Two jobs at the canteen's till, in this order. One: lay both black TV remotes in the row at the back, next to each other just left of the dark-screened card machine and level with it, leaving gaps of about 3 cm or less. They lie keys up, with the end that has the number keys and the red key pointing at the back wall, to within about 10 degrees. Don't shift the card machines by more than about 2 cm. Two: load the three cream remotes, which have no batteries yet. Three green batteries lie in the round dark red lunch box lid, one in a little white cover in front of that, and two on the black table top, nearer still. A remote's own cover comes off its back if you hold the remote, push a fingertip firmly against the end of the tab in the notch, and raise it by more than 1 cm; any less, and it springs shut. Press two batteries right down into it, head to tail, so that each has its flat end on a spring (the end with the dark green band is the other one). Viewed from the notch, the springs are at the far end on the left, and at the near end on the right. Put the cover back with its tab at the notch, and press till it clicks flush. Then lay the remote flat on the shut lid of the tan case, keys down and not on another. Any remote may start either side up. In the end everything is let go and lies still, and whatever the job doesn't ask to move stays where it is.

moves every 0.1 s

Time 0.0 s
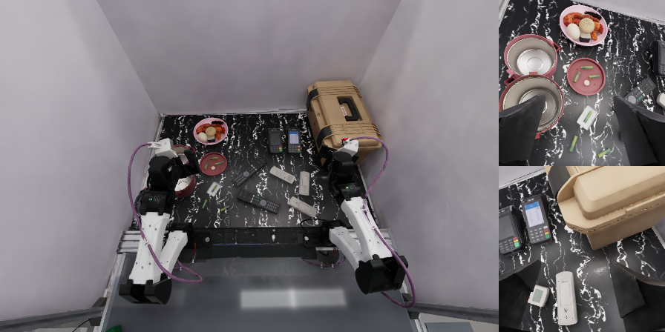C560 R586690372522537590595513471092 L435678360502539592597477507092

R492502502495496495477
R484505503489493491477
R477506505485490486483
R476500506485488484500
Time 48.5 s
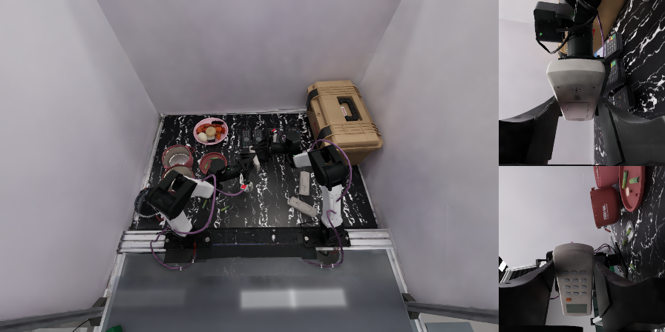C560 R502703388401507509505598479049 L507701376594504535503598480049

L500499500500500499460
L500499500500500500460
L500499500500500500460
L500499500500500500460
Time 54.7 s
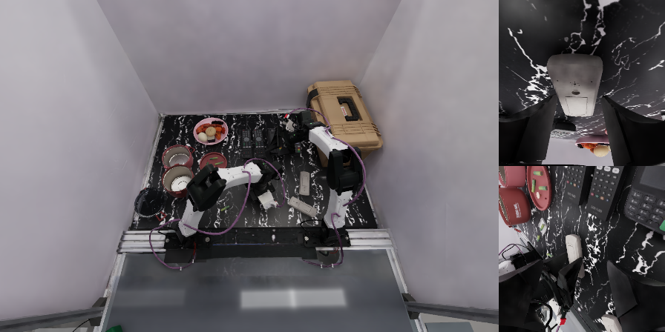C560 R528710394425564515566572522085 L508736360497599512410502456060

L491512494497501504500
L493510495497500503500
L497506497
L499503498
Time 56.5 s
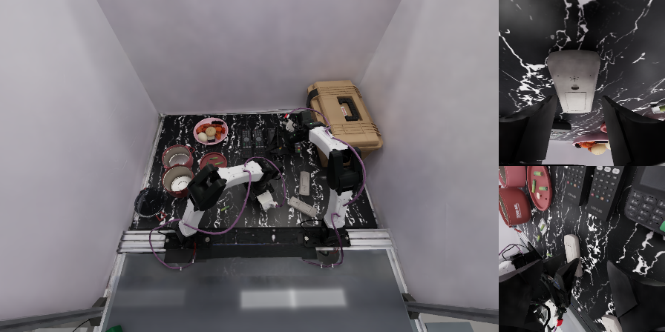C560 R528709394425564515566572522085 L505733358491599507410495456061

L484449510506489494500
L481451512507487493500
L472455519509483492500
L465465522509482492500
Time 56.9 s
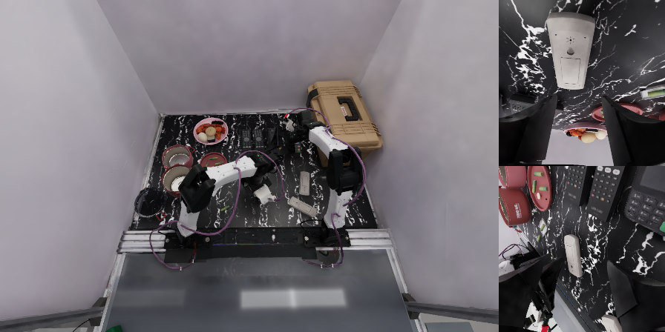C560 R528709394425564515566572522085 L502724360495599510414501449061

L464474520508483494500
L461478523509482493500
L463480526511481492500
L467482525511482492500
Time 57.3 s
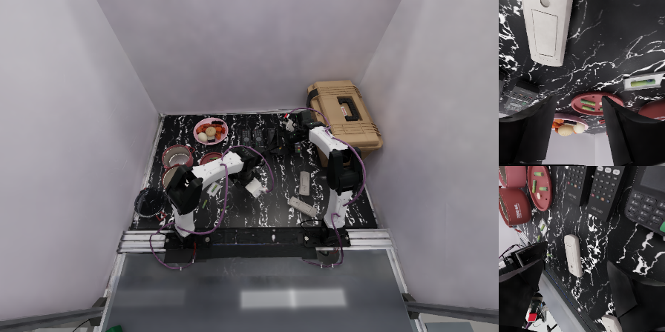C560 R528709394425564515566572522085 L487720365497599512425505434061

R497501496503496497508 L466483527512482491500
R494502492506492494508 L467484529512482490500
R493503490508490492506 L468486527512483490500
R494505487510488490500 L468488529512482489500
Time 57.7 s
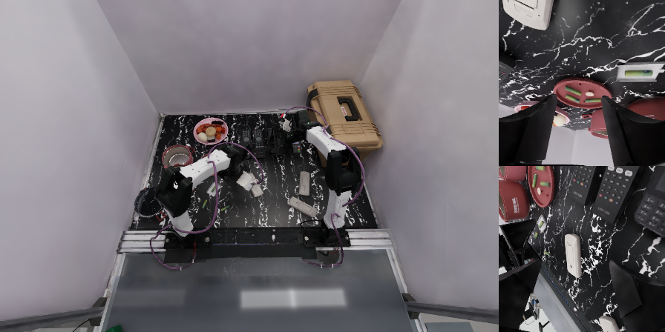C560 R525709393425565513565570530092 L475720370499599517437513423061

R497506487511487488500 L469491529512482489500
R500505488510488488500 L472493528511484489500
R500503488511487487500 L474501527511483488500
R500502487512486487500 L477508526512483487500
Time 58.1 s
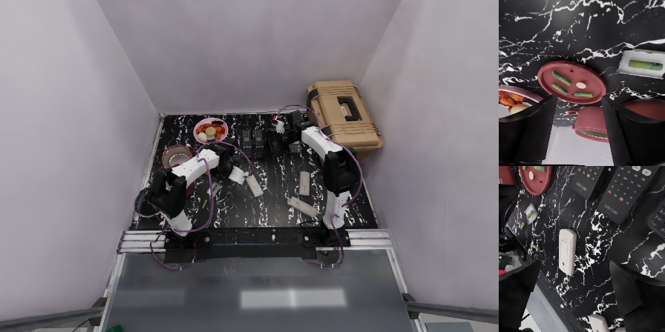C560 R521710389428569509565561545092 L464723375501598521451519415061

R502502488511488488500 L483509523512485487500
R501503486512486487500 L493500521509467483500
R500502485513484486500 L503489520507448478500
R499502484514481485500 L508484518505432474500
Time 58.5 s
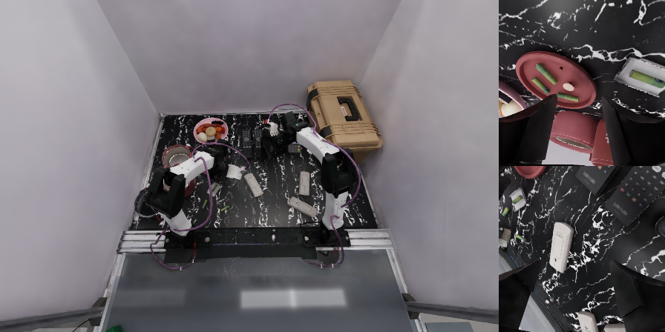C560 R518712385434575506562550560092 L459728376504597524481524405061

R497502483514479484500 L508484518502423472500
R499503483514479484500 L506487515499418471500
R500504483514479484500 L505489513498416470500
R502506483513478484500 L505489510496415470500
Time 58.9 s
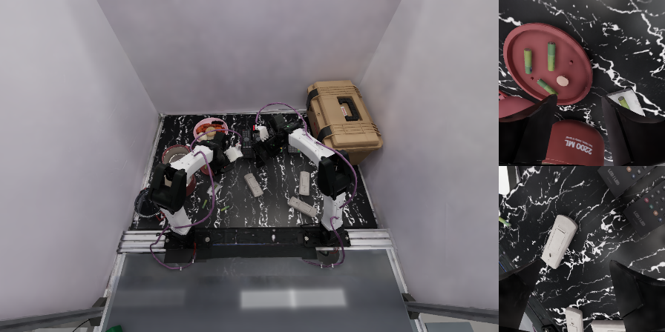C560 R513712380441581502551535578092 L459727378507596526554518418061

R502506483512478485500 L506489508496415470500
R502505484512477485500 L507489509498437478500
R502508484511477485500 L507489509500459485500
R502510484510476485500 L507488511503478491500
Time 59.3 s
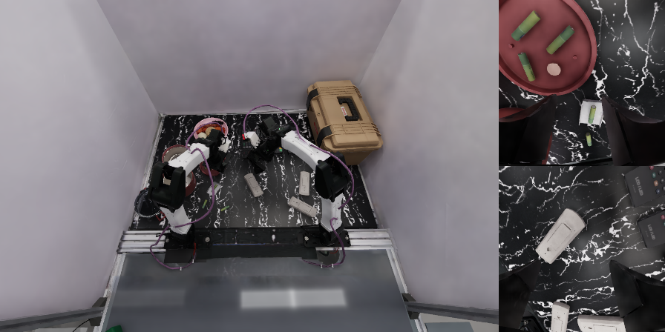C560 R510712375447585500537523590092 L459727377509596525591503459061

R502512485509476485500 L506488513504488494500
R503514485508476484500 L504488514505493496500
R503518486507476484500 L503488514505495497500
R504522485505475483500 L502489513505496498500
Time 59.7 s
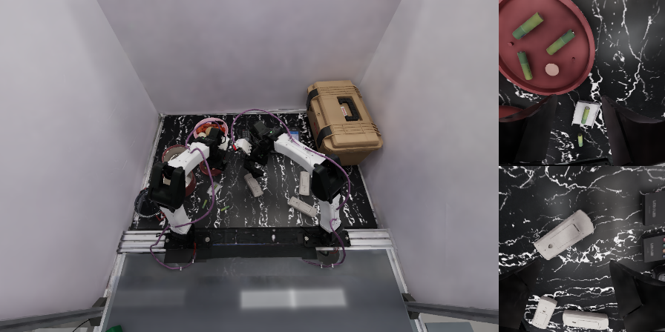C560 R505712369455589497512510599092 L460726378510596527594499467061

R504523485504475483500 L501493509504498499500
R505523485504474483500 L500497505
R505522485504474484500 L499498504
R506523486504474484500 L499498504
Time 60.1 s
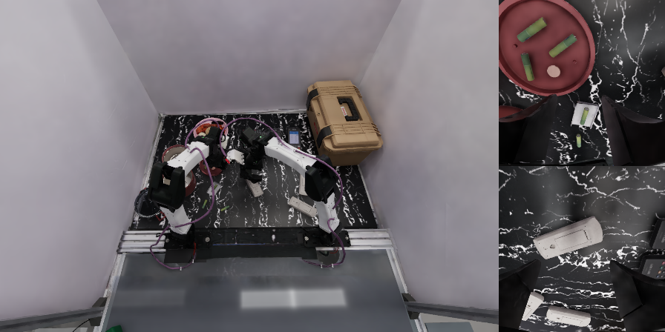C560 R501716364465593492488504599092 L460725379510595528595499469061

R507524488503473485500 L499498503
R509526491503473485500 L500498503
R511528493502473485500 L500499502
R513523496501480487500
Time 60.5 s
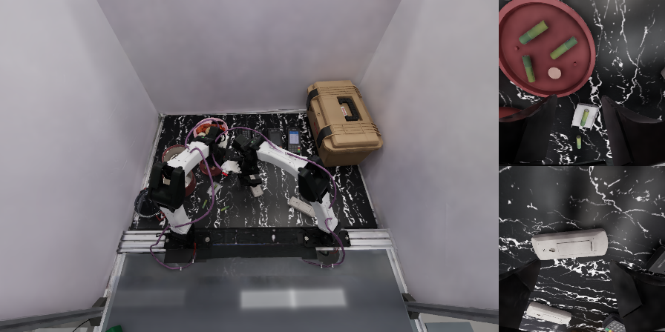C560 R499721361474596488464502593092 L460725380511595529595499469061

R514522498500487489500
R515520499500493491500
R515520500500497492500
R515523499499498492500
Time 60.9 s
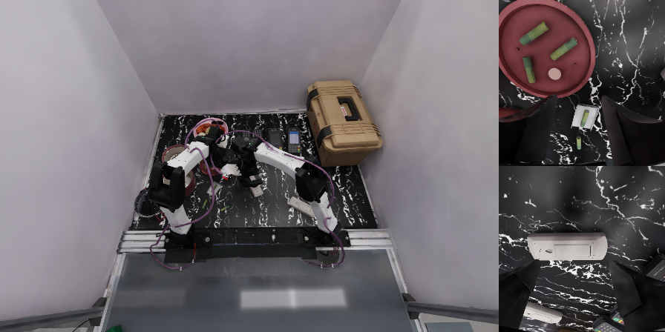C560 R499723361477597488458501591092 L460725380511595529595499469061

R515525498499499492500
R515526497498499492500
R515527497498499492500
R515525497498499492500
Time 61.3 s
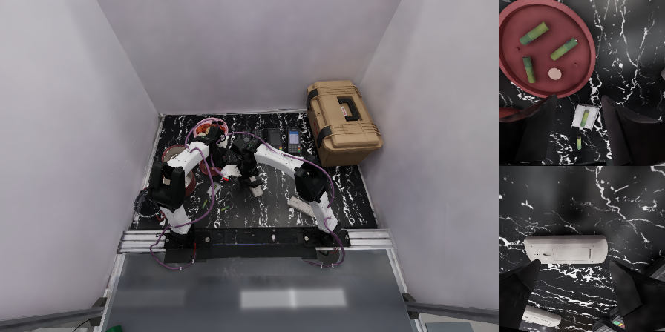C560 R499725362477597488457501590092 L460725380511595529595499469061

R515523497498499492500
R516520497498499492500
R516519497498499492500
R516518496498499492500
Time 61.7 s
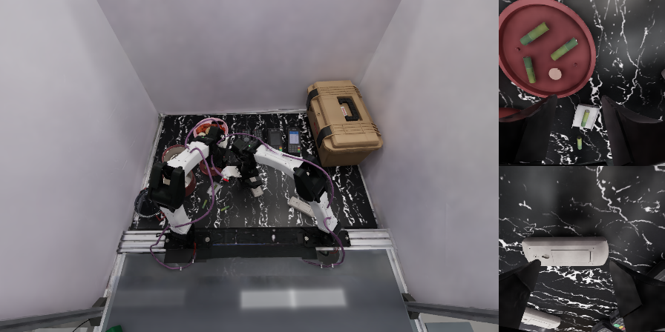C560 R499727362478597488457501590092 L460725380511595530595499469061

R515516497498499492500
R511510498499499495500
R507503499499500497500
R504499498
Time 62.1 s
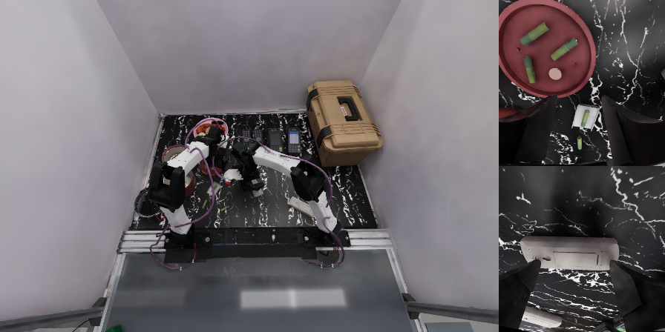C560 R502731361483598487456504590092 L460725380511595530595499469061

R502497499
R500497499
R499497500
R499497500
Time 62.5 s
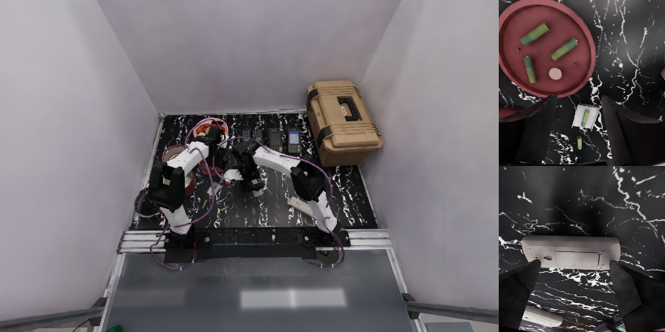C560 R502731361484598486456505590092 L460724380511595530595499469061

R498497501
R498497501
R498497501
R498497501
R498497501
R498498501
R498498501
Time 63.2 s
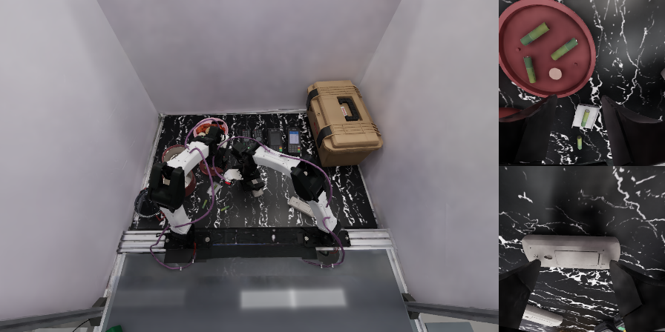C560 R502731361484598486456505590092 L460724380511595530595499469061

R498499500
R498499500
hold
R497499498
R496499495
R496499495
R497499496
R498499497
R498499497
R498499498
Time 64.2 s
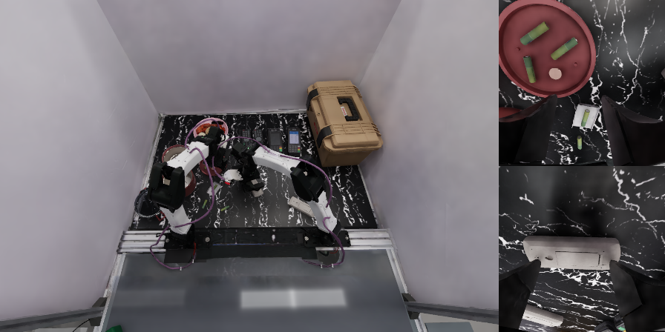C560 R502731360484598486456505590092 L460725380511595530595499469061

R498499498
R499502498
R500505499
R500507500
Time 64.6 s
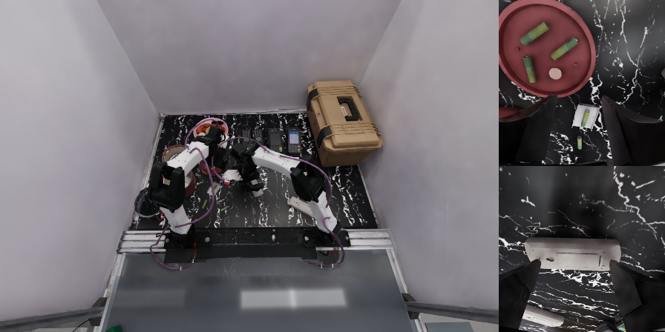C560 R502731360484598486457505590092 L460725380511595530595499469061

R500510500
R500510500
R501510499
R505515496498500498500
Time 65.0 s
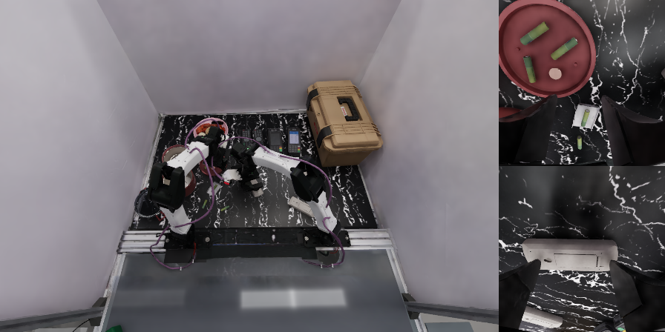C560 R501731360483598487457504590092 L460725380511595530595499469061

R508520494497500496500
R510525492495500494500
R511528491494499493500
R510526492495499494500
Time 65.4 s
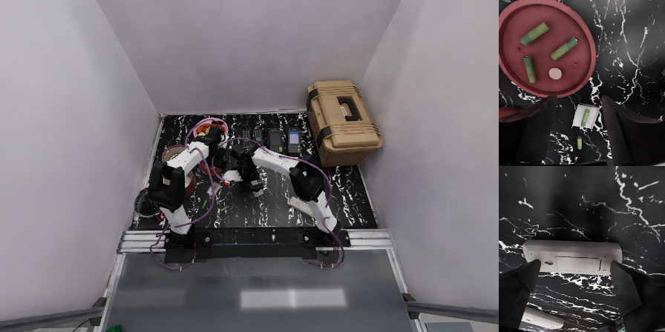C560 R502733360484598486457506590092 L460725380511595530595499469061

R509524492495499494500
R509524492495500494471
R509523492496499495471
R509524493496499495478
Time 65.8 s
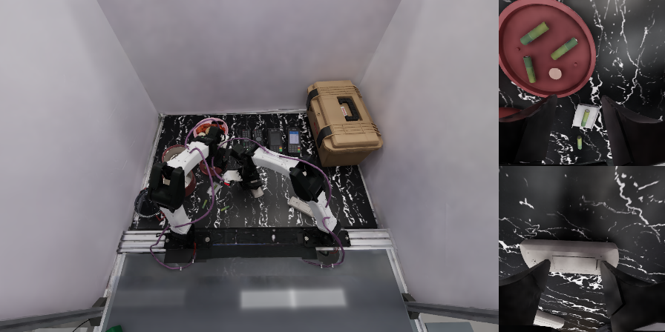C560 R502732360484598486457506590065 L460725380511595530595499469061

R510525493496499495500
R510525493496499494500
R510524492496499494500
R510524492496499494500
R510525493496499494500
R510525493496499494500
R513525489497499494500
R515526486498499494500
R518526483499500495500
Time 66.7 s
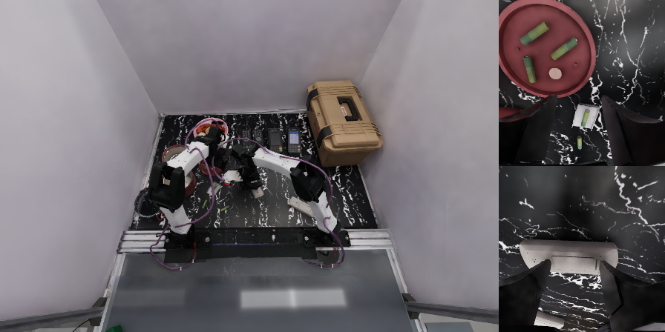C560 R502732359483598487457504590064 L460725380511595530595499469061

R520525481500500494500
R522525480500500494500
R522525480501500494500
R523526480502500494500
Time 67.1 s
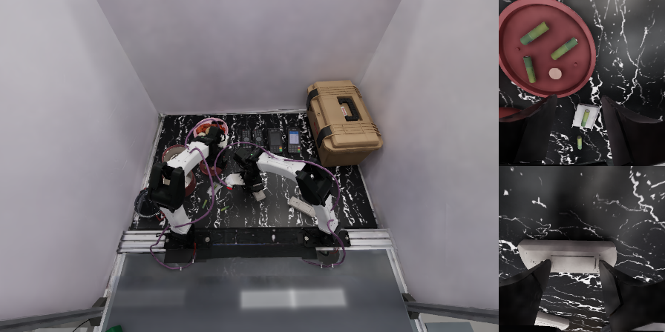C560 R504732356480598492457499590063 L460725380511595530595499469061

R524526481502501494500
R522527484501501493500
R522527485500501493500
R522528485500501492500
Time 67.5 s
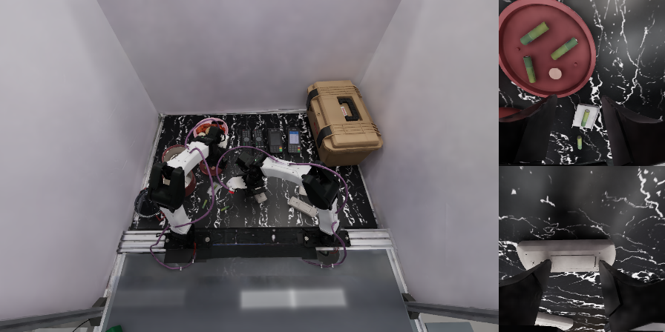C560 R505731353478597497457493590062 L460725380511595530595499469061

R524528483500501492500
R525529483499500491500
R525529482499500492500
R525529482500500492500
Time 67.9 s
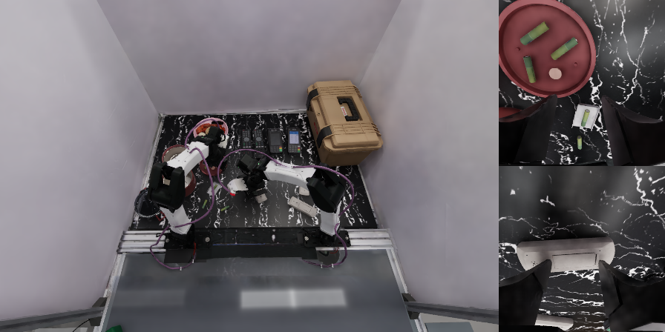C560 R506731353474597504457485589062 L460725380511595530595499469061

R524529483498501492500
R524530483496501490500
R524531484494501489500
R525531484493501489500
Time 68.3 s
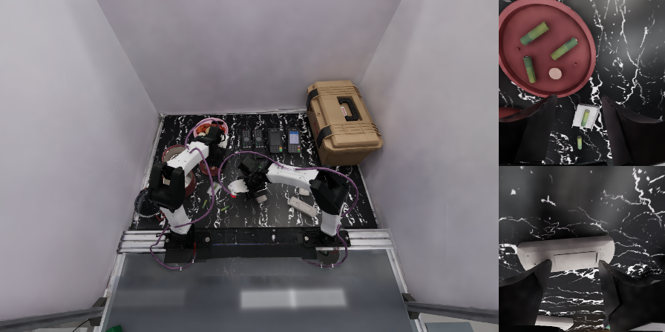C560 R506730353473596507457481588062 L460725380511595530595499469061

R525531483493501489500
R525531483493501489500
R525531483493501489500
R525531483493501488500
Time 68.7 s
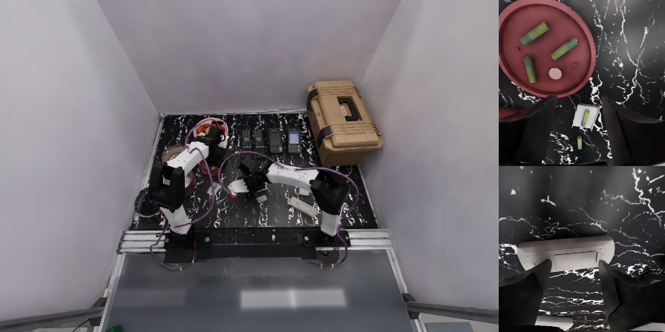C560 R506730353473596507457481588062 L460725380511595530595499469061

R525531483493501488500
R519520488494501491500
R512508492496501494500
R506496496498500497500
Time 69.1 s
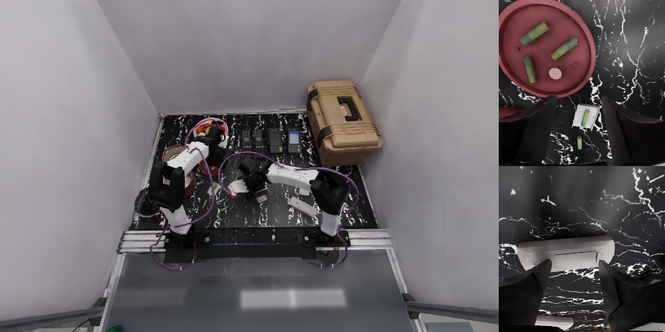C560 R506730352474596507457482589062 L460725380511595530595499469061

R498485501500500501500
R495477504
R494472505502500503500
R498479502
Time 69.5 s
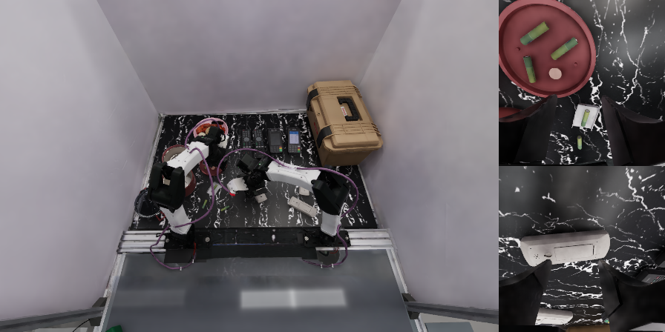C560 R505726353474596507457482589062 L460725380511595530595499469061

R502486500
R503494499494501498531
R502497500488502496531
R500501502483503494521
